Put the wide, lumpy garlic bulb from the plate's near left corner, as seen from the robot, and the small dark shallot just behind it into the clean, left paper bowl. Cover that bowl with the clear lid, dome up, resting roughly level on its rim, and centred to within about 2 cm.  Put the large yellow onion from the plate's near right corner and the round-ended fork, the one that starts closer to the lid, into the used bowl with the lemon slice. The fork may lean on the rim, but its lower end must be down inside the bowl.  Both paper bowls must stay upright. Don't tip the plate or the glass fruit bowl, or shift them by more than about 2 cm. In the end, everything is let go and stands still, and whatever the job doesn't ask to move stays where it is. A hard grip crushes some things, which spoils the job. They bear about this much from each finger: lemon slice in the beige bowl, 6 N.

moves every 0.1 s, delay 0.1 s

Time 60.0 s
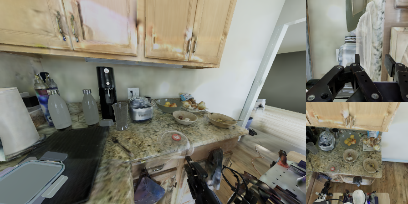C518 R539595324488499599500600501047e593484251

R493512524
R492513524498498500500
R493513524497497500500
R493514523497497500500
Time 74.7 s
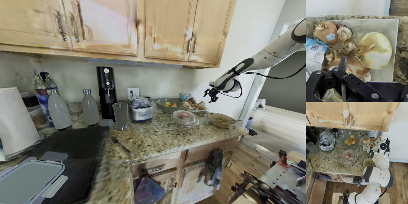C518 R649566477488585551526553419088e665455346

R486512494493498502500
R488512492493498502500
R490512492493499501500
R493511493494499501500
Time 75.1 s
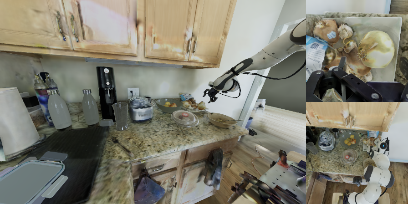C518 R647566478486585551527552419088e665456347

R495508495495499501500
R497506497497500501500
R498503499
hold
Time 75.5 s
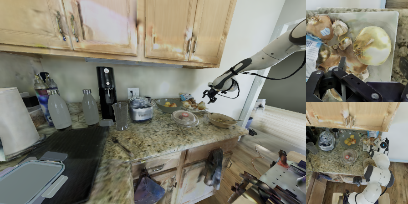C518 R645568477485587546527548417088e665457348

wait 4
R501505503
R500511506
R500516509
R499520512
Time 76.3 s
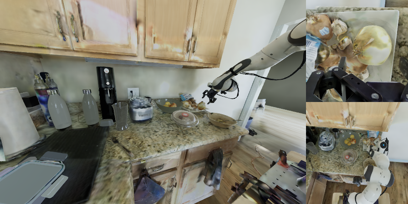C518 R645570477484588545527548416088e665458349

R500520513
R500519513
R501518512
R501517511
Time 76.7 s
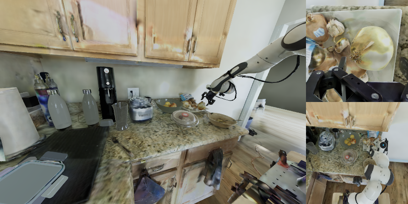C518 R644576479484588544526547416088e665462352

R501516511503500498500
R501515511503500498500
R501510509503500498500
R502509509503500498500
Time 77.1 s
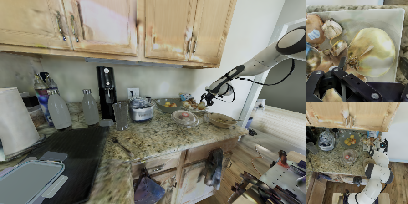C518 R643580480484589543526546415088e665465355

R502508508503500498500
R503508508503500498500
R502508508503500498500
R502509509503500498500
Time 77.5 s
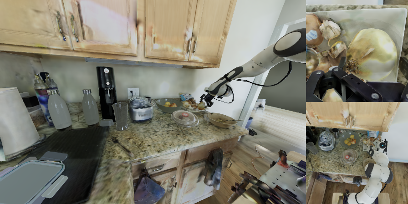C518 R643583481484589543527546415088e664467357

R502509509503500498500
R502506508503500498500
R502504507503501499500
R503502506503501499500
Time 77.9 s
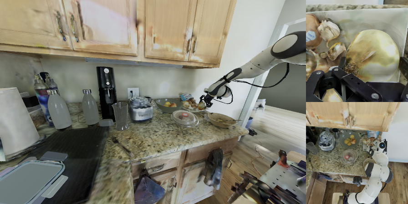C518 R643585482484589543527546415088e664468358

R503501505503501499500
R503501505503501498500
R503500504503501498500
R502501503503501499500
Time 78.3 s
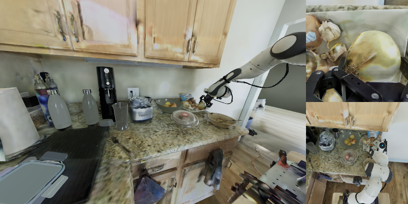C518 R643585483484588544527547416088e664469358

hold
hold
hold
hold
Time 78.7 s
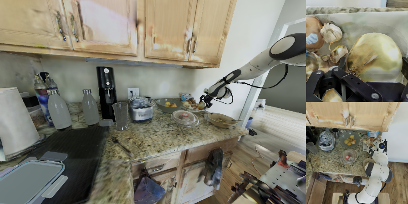C518 R643586484485588546527548417088e664470359

hold
R501499498
R501499498
R501499498
R501499498
R501499498
R501499498
R501499498
R501499498
R500499499
R500498499
R500498499
R500498499
R500499499
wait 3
R499500499499499500460
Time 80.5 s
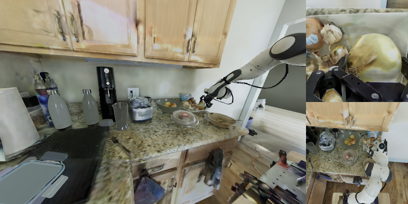C518 R644585484485587546527548417088e664469359

R499500499499499500460
R499500499499499500460
R499500499499499500460
R499500500499499500460
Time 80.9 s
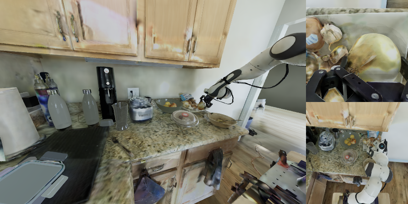C518 R644585484485587546527548417084e664469359

R499500500499499500460
hold
hold
hold
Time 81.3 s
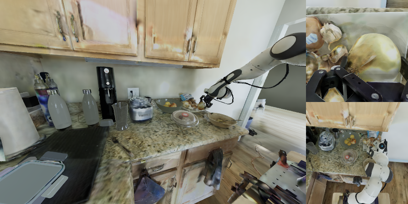C518 R644585483485588546527548417084e665469359

hold
hold
hold
hold
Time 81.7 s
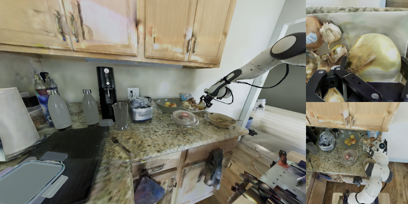C518 R644585483485588545528548416084e665469358

hold
R500487499
R501475497
R501462494
R502451491
R503450480501504500490
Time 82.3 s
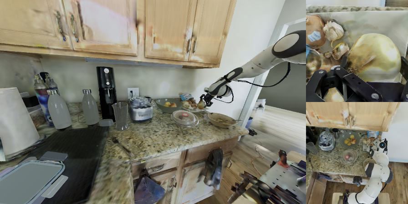C518 R643581483484588544528547416084e665467357

R503454469501507500490
R502467456500512500490
R501478447499516501490
R502485448499516500490
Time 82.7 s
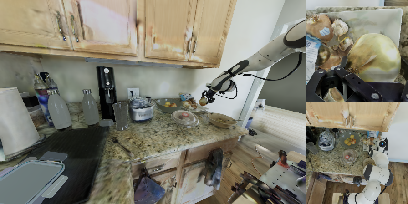C518 R643570477487589544525546415084e663458349

R503487448501517500490
R504487449502518500490
R504487454503517500490
R504486453503517500490
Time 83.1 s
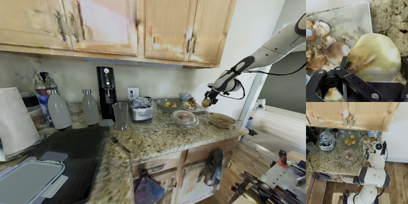C518 R643570462493591542513542410084e657450340

R503485452504518501490
R502485456504517501490
R501484454504517501490
R499484453504517502490
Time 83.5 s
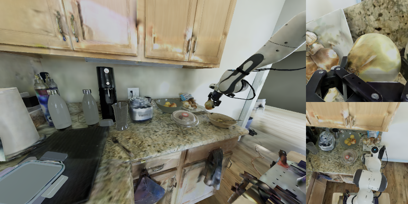C518 R643570449502591540500540409084e652445332

R499484457504515503490
R497484455504515503490
R497484453504516503490
R497485456503515503490
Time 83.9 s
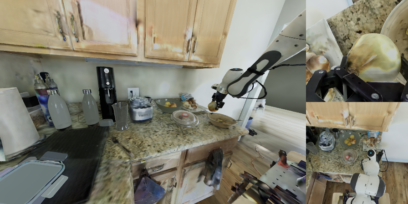C518 R644569436509591540487541409084e651440323

R497485453503516503490
R497485452502516503490
R497486456502515503490
R497491455502517503490
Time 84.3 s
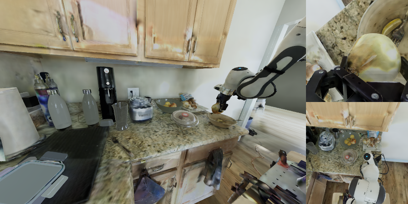C518 R644569422515591538474540412084e653437313

R496495454502519503490
R495496465502515503490
R494505473502510503490
R494513480503505503490
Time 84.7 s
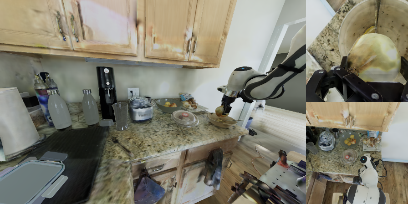C518 R644570410520592534461539417084e655436306

R495511488503503503490
R494516494503502503490
R493518501503501504490
R492521505503501505490
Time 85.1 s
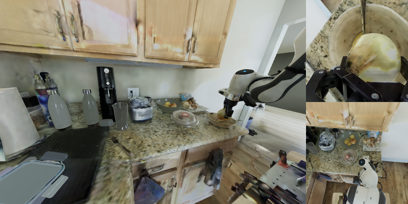C518 R644574404523591534459540418084e655435306

R491519506502501505490
R490516508502501505490
R489513510502500505490
R489510511503500505490
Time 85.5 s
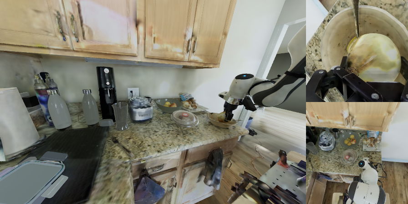C518 R645580403523591534459540418084e653436311

R489510511503500505490
R490509510502500505490
R490509510502500505490
R490508510502500505490
